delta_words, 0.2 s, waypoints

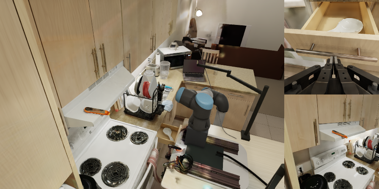R 473 1498 1438, -79 59 16, 23 4 97, 1. Camera 1392, 0 55 83, 100 0 0

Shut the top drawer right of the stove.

R right 1 down 7 near 3 tipaway 3 ccw 1 tipleft 1 close 1
